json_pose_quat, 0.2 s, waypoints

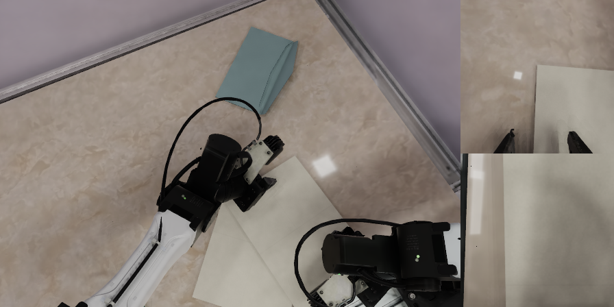R 95 -225 17, 4 14 -99, 98 17 7, 79. L 328 -177 28, 4 -77 -64, -98 -16 12, 44. Camera 147 1 766, 32 -17 -93, -45 -90 1
{"right": {"position": [0.095, -0.225, 0.017], "rotation": [0.030, -0.639, -0.766, -0.070], "gripper": 0.079}, "left": {"position": [0.328, -0.177, 0.028], "rotation": [0.314, 0.705, -0.569, 0.284], "gripper": 0.044}}

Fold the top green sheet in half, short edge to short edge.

{"right": {"position": [0.098, -0.222, 0.012], "rotation": [0.028, -0.635, -0.768, -0.078]}, "left": {"position": [0.323, -0.175, 0.014], "rotation": [0.316, 0.704, -0.574, 0.275], "gripper": 0.045}}
